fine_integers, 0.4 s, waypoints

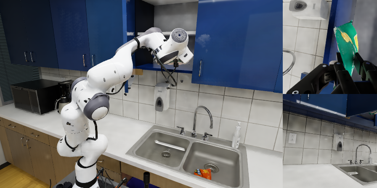R 499 -328 723, 87 28 -40, 37 15 92, 26. Camera -575 -641 837, 85 44 -29, 46 -89 0
49944,-32829,72347,12667,17865,11513,2631

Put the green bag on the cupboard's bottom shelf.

51286,-32815,71547,12533,17747,11977,2588
